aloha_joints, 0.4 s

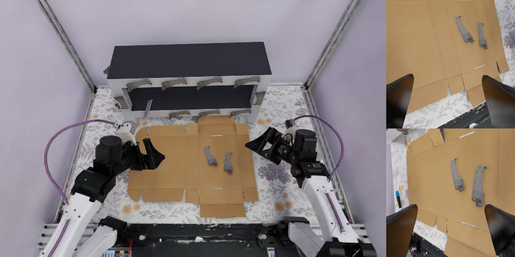R joints -3 59 39 -17 -34 35, 286 -208 182, 69 52 -50, -1 -69 -73, 87. L joints -18 49 50 -35 15 -25, 236 170 236, 69 -48 -54, -23 -85 46, 85. Camera -113 9 977, 52 2 -85, 0 -100 -2
[-0.319, 0.855, 0.865, -0.608, 0.263, -0.438, 0.98, -0.050, 1.023, 0.673, -0.301, -0.588, 0.610, 1.00]

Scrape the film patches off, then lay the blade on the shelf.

[-0.277, 0.881, 0.784, -0.384, 0.135, -0.102, 0.84, -0.217, 1.221, 0.863, -0.182, -0.825, 0.524, 1.00]
